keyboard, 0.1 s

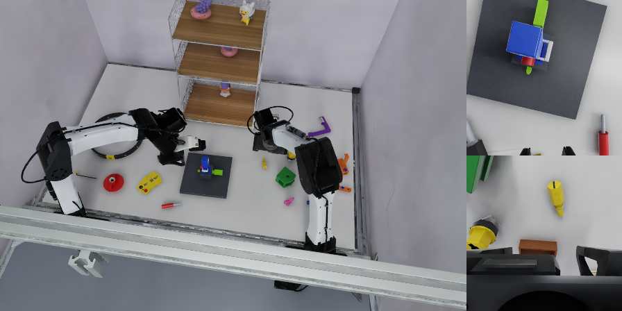R 148 1147 772, 9 91 41, -99 3 17, 81. L -167 1055 651, 33 94 4, 11 0 -99, 21. Camera 1202, 1 84 54, 100 -1 0

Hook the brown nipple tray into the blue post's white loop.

R> f2 w2 i1
